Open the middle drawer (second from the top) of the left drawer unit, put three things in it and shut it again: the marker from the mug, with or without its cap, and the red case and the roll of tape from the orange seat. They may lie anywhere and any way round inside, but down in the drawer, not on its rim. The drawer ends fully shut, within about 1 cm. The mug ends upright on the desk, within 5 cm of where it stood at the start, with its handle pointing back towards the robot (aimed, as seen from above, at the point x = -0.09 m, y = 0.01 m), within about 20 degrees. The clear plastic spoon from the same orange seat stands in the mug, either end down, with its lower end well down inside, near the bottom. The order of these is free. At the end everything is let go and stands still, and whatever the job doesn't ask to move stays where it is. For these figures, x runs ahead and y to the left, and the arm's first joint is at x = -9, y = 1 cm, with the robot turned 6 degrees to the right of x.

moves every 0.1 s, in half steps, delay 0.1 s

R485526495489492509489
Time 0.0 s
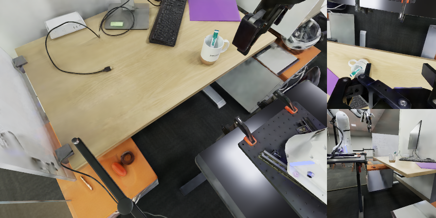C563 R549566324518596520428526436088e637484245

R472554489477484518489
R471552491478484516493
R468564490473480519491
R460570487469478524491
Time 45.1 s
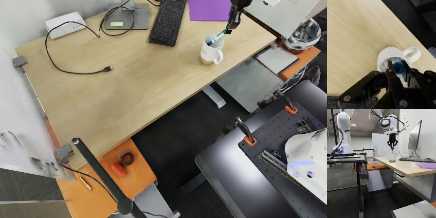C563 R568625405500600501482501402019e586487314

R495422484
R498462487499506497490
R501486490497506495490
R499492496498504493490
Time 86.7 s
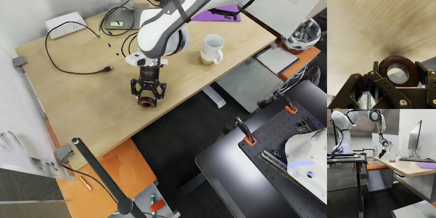C563 R484664336491582444599500484066e575531347

hold
hold
hold
R504498499
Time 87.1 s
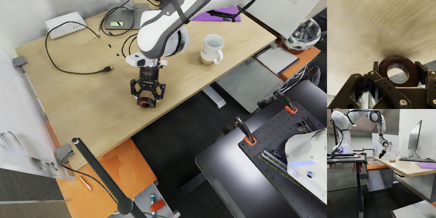C563 R483665336490582443599501483066e575532347

R504498499
R506498500
R506498502
R506498502
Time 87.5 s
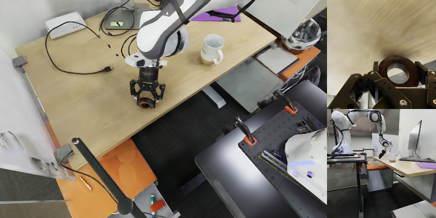C563 R483665335490582443599501484066e575532347

R506498502
R506498502
R506498502501500498523
R506496502501500498523
R504496499501500498523
R503496499501500498515
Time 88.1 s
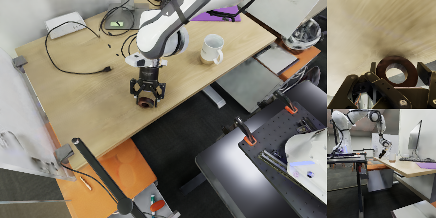C563 R484665336490582444599501484078e575532347

R504464508501506498505
R506434521501512496500
R507430517506526489500
R508436509509540484500
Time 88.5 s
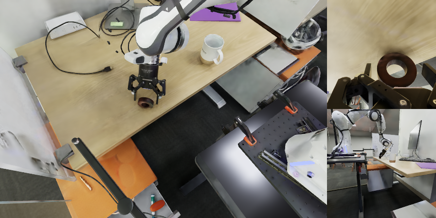C563 R483662338489583445598500481088e575529346

R510452495511548480500
R510468489512552481500
R511478487514554482500
R507484490515556480500
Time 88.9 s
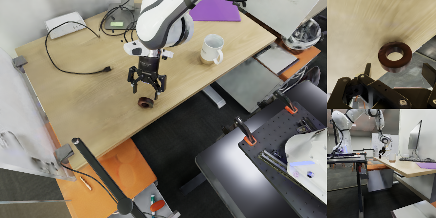C563 R483654339485586451592493461088e576519342

R507486490517556480500
R505486491517556480500
R505488491517556480500
R505488491517556480500
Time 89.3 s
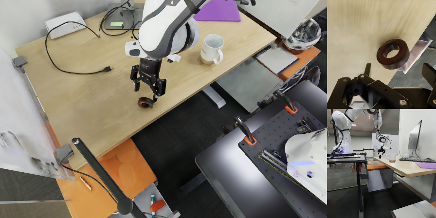C563 R483652338482590461577488437088e575512336

R502492492517556480500
R502494492515556480500
R503496490514556482500
R503500490514556482500
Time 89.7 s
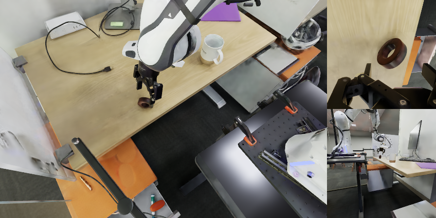C563 R483651337484595473556487418088e570506327

R503504490514556482469
R503506490514556482469
R503510490516556484473
R504514489516554484484
